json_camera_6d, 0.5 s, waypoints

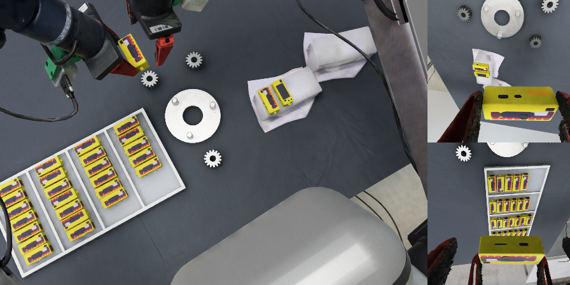R -113 -167 609, -22 43 87, 49 82 -29, 85. L -143 -144 617, 39 7 92, -50 -82 28, 60. Camera 919, 0 -18 -98
{"right": {"position": [-0.113, -0.167, 0.609], "rotation": [0.844, -0.366, 0.392, 0.490, 0.824, -0.286], "gripper": 0.085}, "left": {"position": [-0.143, -0.144, 0.617], "rotation": [-0.773, 0.569, 0.281, -0.502, -0.819, 0.277], "gripper": 0.060}}

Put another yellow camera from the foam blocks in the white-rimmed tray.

{"right": {"position": [-0.112, -0.168, 0.609], "rotation": [0.842, -0.363, 0.399, 0.487, 0.828, -0.276], "gripper": 0.087}, "left": {"position": [-0.147, -0.145, 0.611], "rotation": [-0.771, 0.572, 0.281, -0.505, -0.817, 0.278], "gripper": 0.047}}
